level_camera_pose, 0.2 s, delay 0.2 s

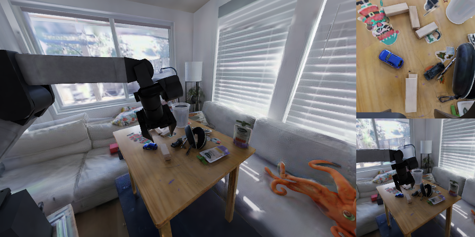R -67 241 408, 0 84 54, 93 -20 31, 70. Camera 355, -1 38 93, 100 3 0
R483560352500584554593480531070

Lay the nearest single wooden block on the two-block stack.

R483561352500584554593481531070
